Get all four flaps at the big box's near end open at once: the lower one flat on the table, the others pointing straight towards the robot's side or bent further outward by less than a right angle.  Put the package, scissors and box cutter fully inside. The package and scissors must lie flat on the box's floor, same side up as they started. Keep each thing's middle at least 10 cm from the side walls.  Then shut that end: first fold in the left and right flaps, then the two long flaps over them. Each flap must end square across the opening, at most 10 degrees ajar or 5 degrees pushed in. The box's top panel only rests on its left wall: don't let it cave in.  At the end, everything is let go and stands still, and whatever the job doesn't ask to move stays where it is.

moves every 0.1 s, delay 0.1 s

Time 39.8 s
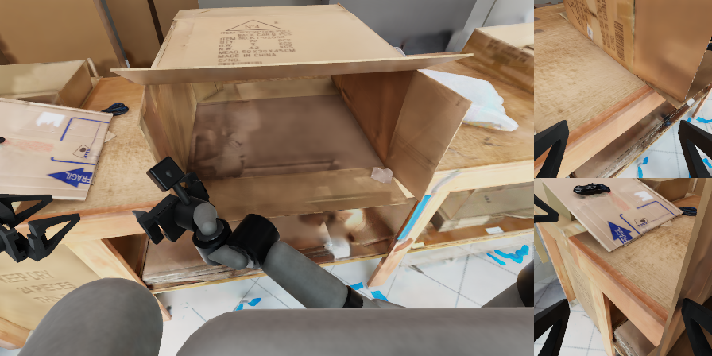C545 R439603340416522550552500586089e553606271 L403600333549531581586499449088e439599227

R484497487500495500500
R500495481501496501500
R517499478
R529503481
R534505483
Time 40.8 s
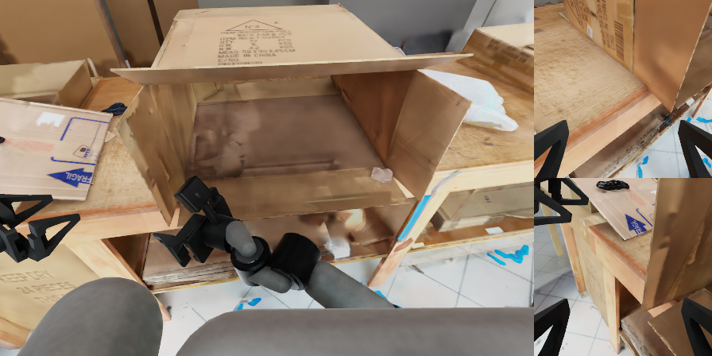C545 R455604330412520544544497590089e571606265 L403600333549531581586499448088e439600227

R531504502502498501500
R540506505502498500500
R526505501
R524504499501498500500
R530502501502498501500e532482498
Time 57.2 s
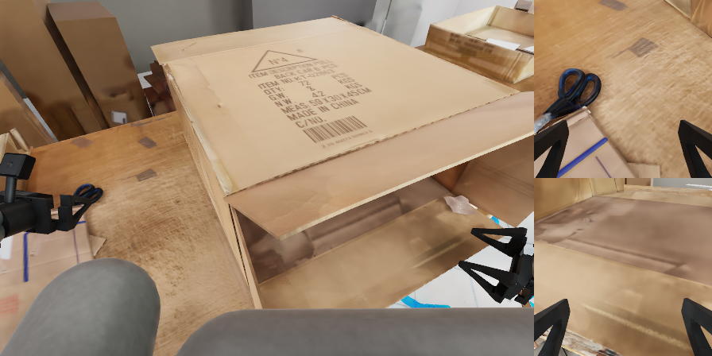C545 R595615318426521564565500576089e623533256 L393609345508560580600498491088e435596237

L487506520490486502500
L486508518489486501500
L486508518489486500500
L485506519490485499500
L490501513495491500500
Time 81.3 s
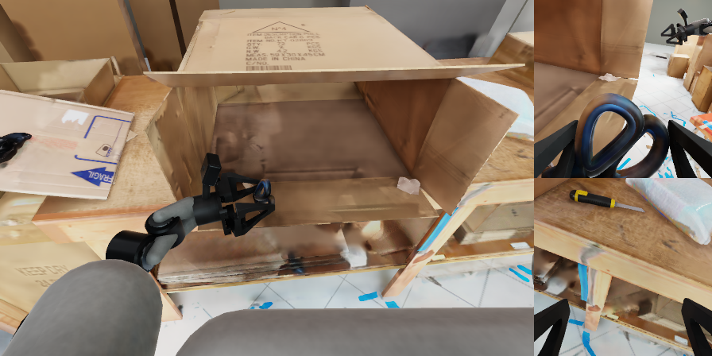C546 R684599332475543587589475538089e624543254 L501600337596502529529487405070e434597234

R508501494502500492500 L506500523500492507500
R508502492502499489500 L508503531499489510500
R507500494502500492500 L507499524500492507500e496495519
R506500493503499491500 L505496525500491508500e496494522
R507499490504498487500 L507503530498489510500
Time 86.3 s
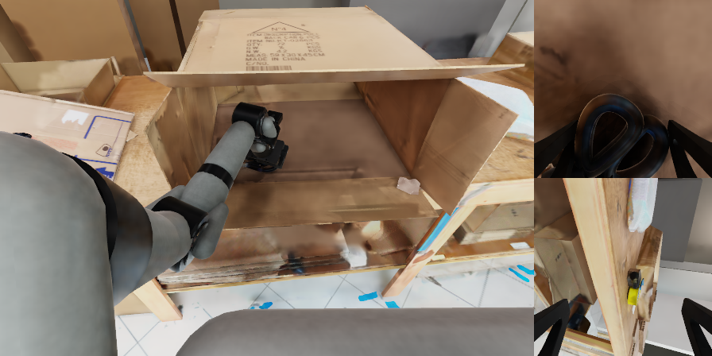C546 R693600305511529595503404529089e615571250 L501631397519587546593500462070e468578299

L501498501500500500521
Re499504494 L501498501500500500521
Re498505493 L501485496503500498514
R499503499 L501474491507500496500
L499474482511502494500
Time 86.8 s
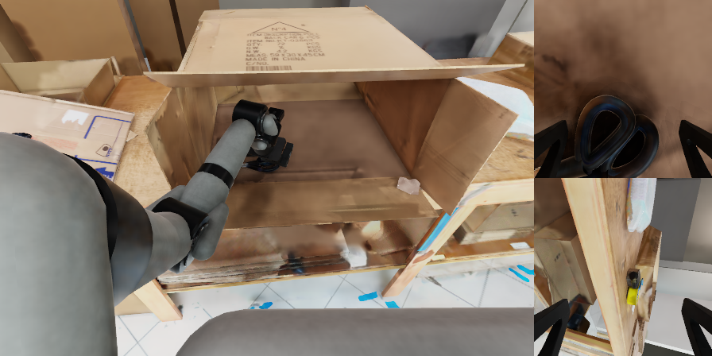C546 R693600305511529595503404529089e615572249 L503626397521584550592500461089e466579297

L493489473511502493500
R500498501 L491502466511503492500
R500498501 L494504465513504491500
R500497501e499503493 L496501464513505490500
Re499504493 L498501463512506489500
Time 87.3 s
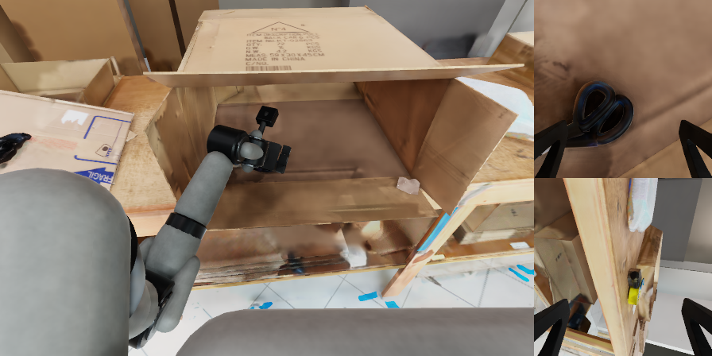C546 R693600305511529595503404529089e615572248 L502618385536565567590497456089e455594279

R500501498 L497499465512506488500
L496499465512506488500
L497499464511507487500
R500498500 L498500463510507487500
L498499464510507487500
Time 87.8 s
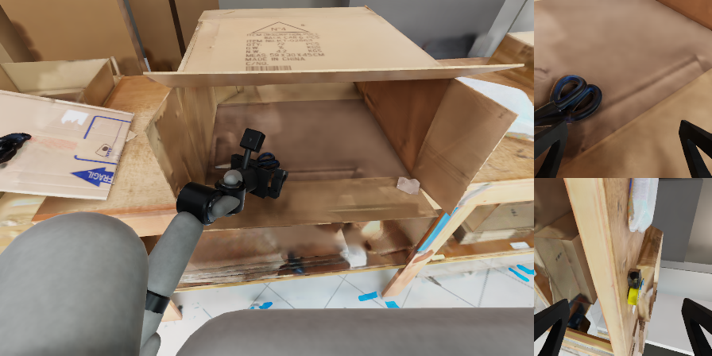C546 R693600305511530595503405530089e615573246 L502614368557535575581489443089e444601252

L499498463509508486500
Re499503492 L495498462508508487495
Re499503491 L492498461508509488495
L489499461506509490492
L485501462505509492492e484485469
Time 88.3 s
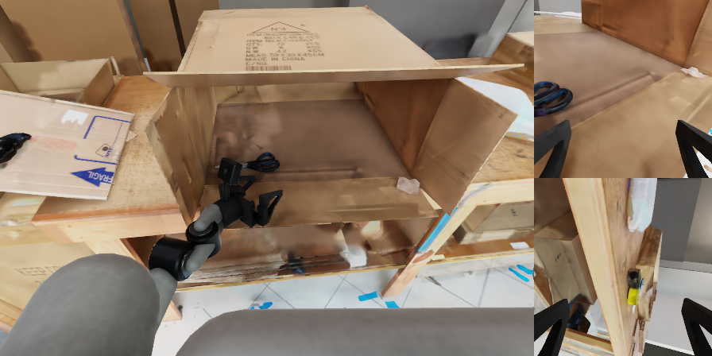C546 R693600305511529595503404529089e615574245 L499612352571510570570483431083e440601234

R500498501 L488500470504508494492e484485478
R500498501 L485503471502508497492
R500498501 L481503470502508497492
R500497501e499502491 L478503467502508498492
Re499503490 L487504477500505498492
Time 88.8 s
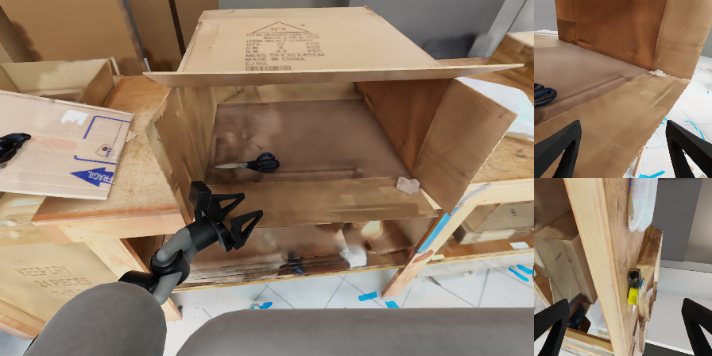C546 R693599305511529595503404529089e615574244 L491611338581498559558484420066e435596222

R500502498 L486504478500505498492
L483501472502507497492e489484486
L475503469502508498492e490483483
L486506478500506498492
R500497501 L483503482500503499492
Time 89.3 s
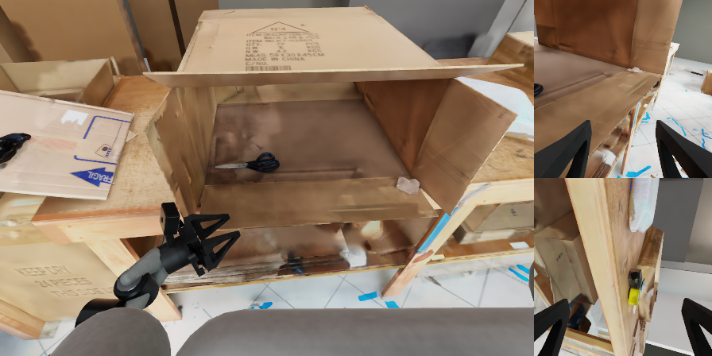C546 R693600305511530595503405530089e615575242 L481612324587493549548485413048e432590213

R500497500e499501491 L476499480501502499492
R500498500e499501490 L469501477501502500492
L469503481499499500492
L466500487499496502492e517501482
R500498501 L464498490499495503492e528510484
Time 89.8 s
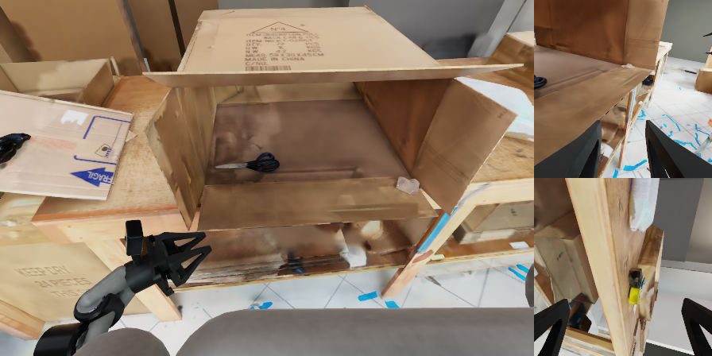C546 R693600304511530595503405530089e615575240 L467611316588494548547488412031e434588207

R500498501 L477500494499496501492
R500498501 L476501495499495501492
R500497500e499500492 L470499494499495503492
R500498500e499500491 L460499494498492504492e520508495
L474500496499495502492e520510499
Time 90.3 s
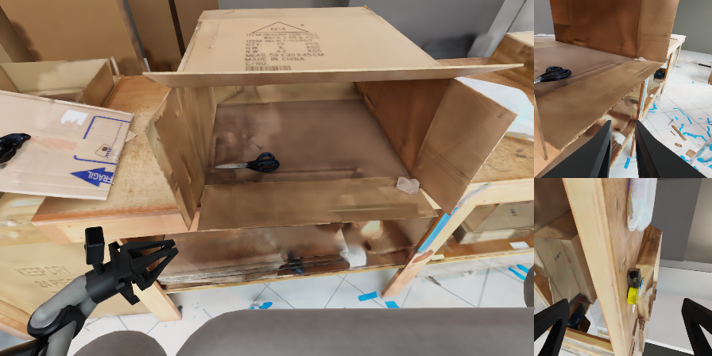C546 R693600305511530595503405530089e615575239 L452611313583499555555489417015e442591203

L475499497499495502494
L468496497499494503495
L460497495499492504495e511506504
L475499495499495501500e515509505
R500498501 L475498496499495502500
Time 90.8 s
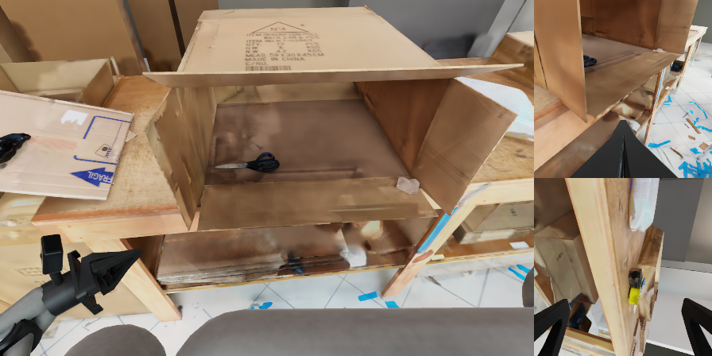C546 R693600305511530595503405530089e615575238 L438611311578503563563491423000e447594203

R500498501 L468496496499494503500
L460497495498493504500
Re500499493 L476498497499496502500e504505508
Re500499492 L476497497499496502500e504505510
L469496497499494503500
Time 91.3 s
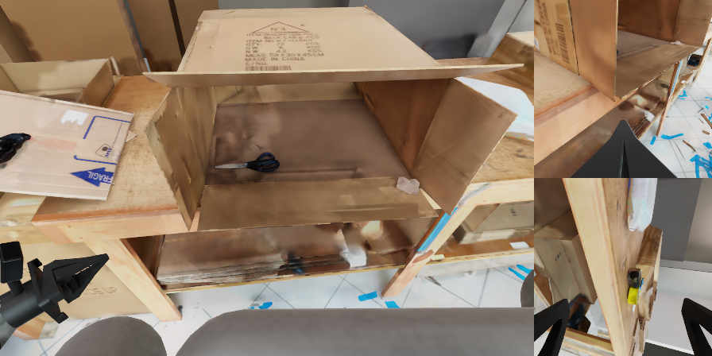C546 R693600305511529595503404529089e615575237 L425610309573508568569492428000e448596205

L460497494498493504500
L475499496498496502500
L476497497498496503500
L469497496498495503500
L460496495498494504500
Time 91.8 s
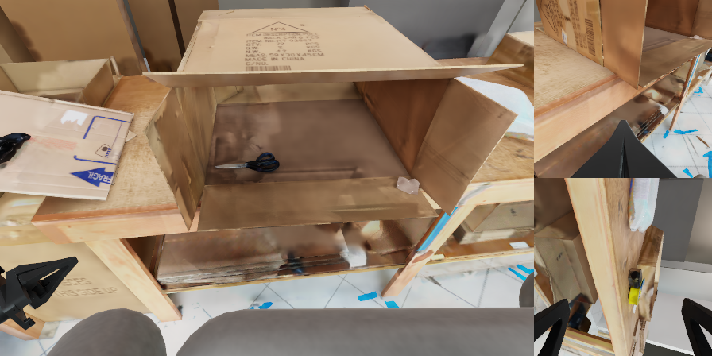C546 R693600305511530595503405530089e615575236 L408609306564514576577495436000e446596209

R500498500 L475498497498497503500
R500498500 L476496498498496503500
L469496496498495503500e491497509
L463496495498494504500
L475496498499496503500
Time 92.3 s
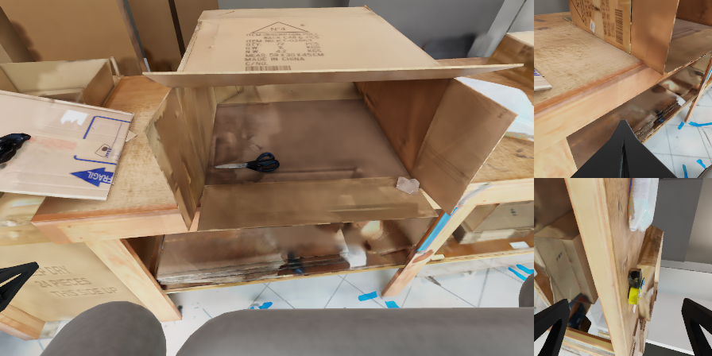C546 R693600305511530595503405530089e615574236 L395609304557519580582497443000e442595212

L480496499499497502500
Re500499494 L480496498498497502500
Re500499494 L480496497498497503500
L485495499499498502500
L488496499
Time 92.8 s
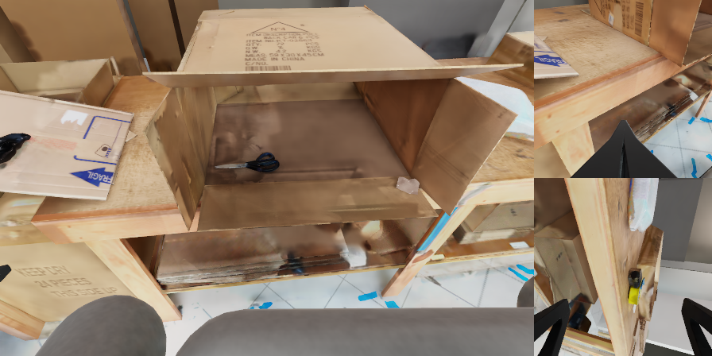C546 R693600305511530595503405529089e615574235 L385609303551523583585498448000e438593214

L489497499500499502500
L490496499
L491496499499499502500e493492498
L491496499e493492498
R500498501 L491496499499499501500
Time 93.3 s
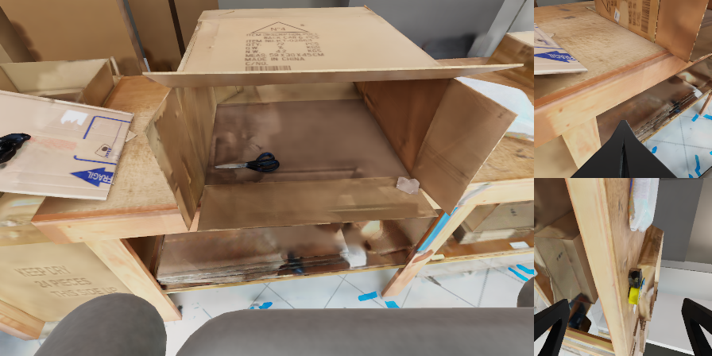C546 R693600304511530595503405530089e615574235 L380609302550525583586499449000e435592216

R500498501 L493498499
L497496500
L499496500
L499496500
L499496501
L499496501
L499497501
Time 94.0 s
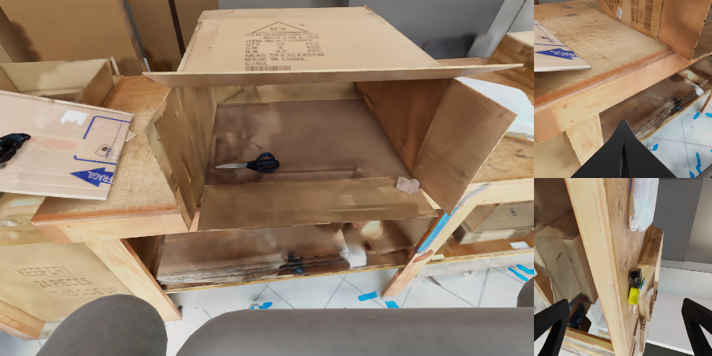C546 R693600305511530595503405530089e615574235 L379609302549526583586499450000e434591216

L499498500
L499498500
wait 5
B504500500
B509500501
B514500501
B518501501
B519501501
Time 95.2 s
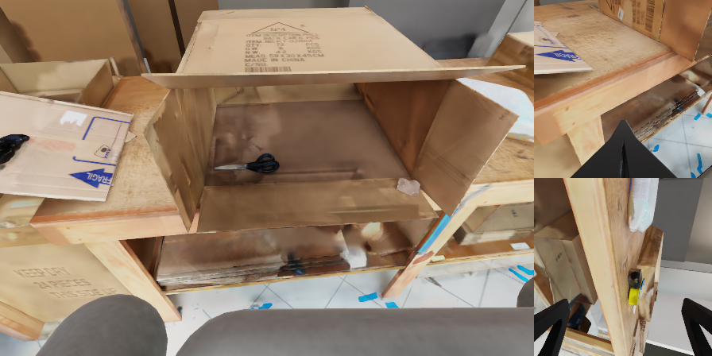C546 R693600305511530595503405530089e615574235 L379608302549526583586499450000e434591216

B520502501
B520502501
B520502501
B519501501
B519501501
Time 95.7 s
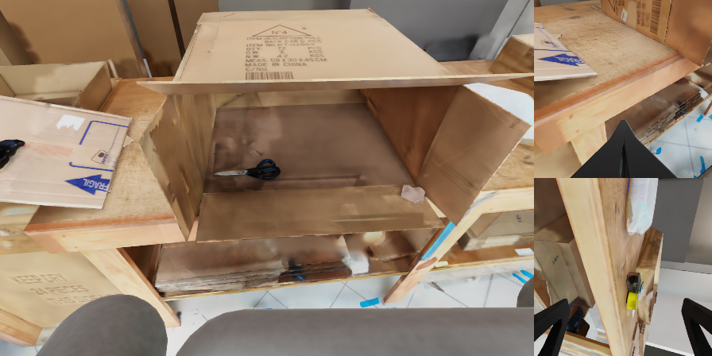C545 R696602308512530595503405530089e619576239 L382610306549526583586499450000e437593220

B519501502
B519502501
B520502501
B520502501
B520502501
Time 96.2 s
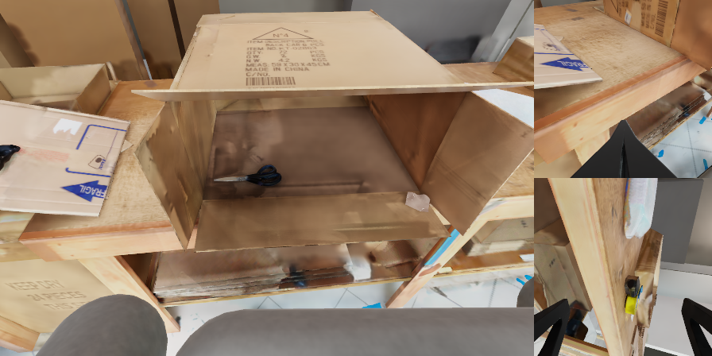C545 R691599308511530595503405530089e614573238 L377608304548526584587499450000e433590218

B520501502
B519501502
B517497501
B515493501
B514490501
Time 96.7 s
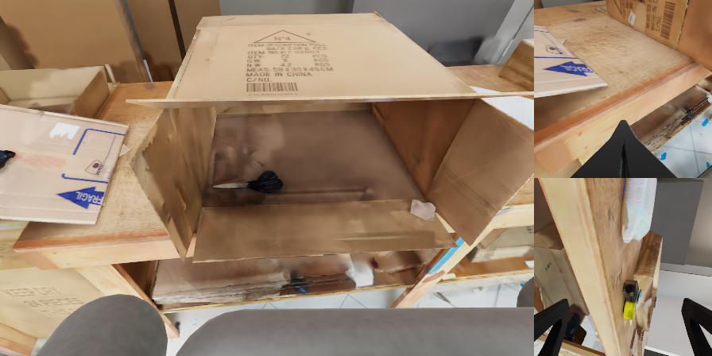C546 R689600306511530595503405530089e612574236 L375608303549526584587499450000e431591217

B513487500
B512485500
B512485501
B512484501
B512485501
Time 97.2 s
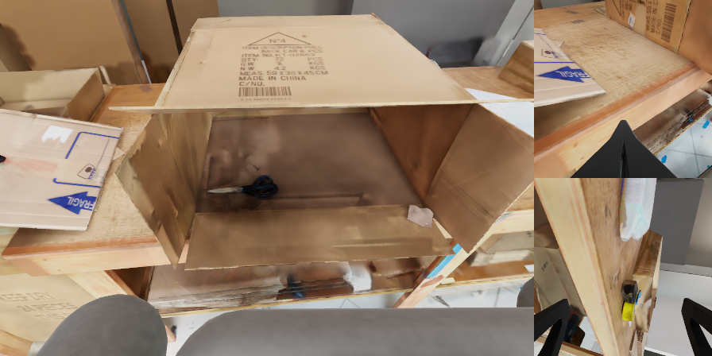C546 R693605304511530595503405530089e616579234 L379613301549526584587499450000e435596214

B512484501
B512484500
B511484500
B511485500
B511485501
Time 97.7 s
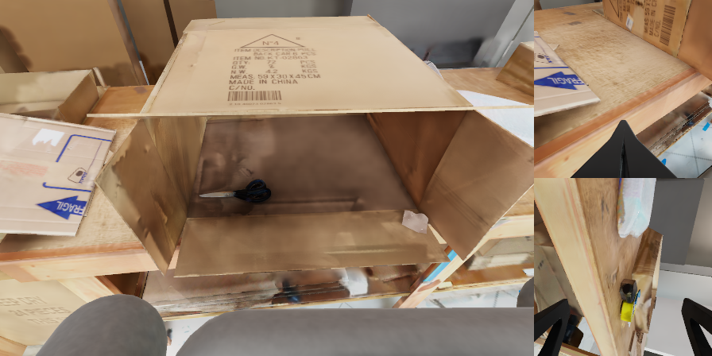C546 R694600304512530595503405530089e616574234 L379608302549526583586499450000e435591216

B512485501
B512485500
B512484501
B512484501
B512484500
